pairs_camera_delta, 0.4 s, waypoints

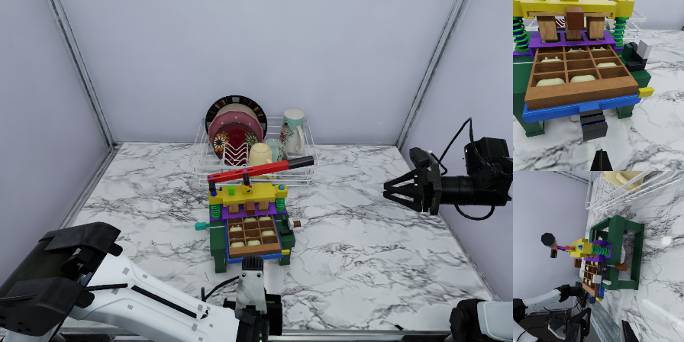R 296 41 615, -89 2 45, 37 59 71, 29. L 4 228 567, 12 -36 92, 99 1 -13, 0. Camera 652, 2 -77 -64

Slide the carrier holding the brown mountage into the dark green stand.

R: position x=+0 y=+0 z=+0 grip=+1 | L: position x=-3 y=-9 z=+11 rotation rx=-0.5 ry=-0.4 rz=-0.5
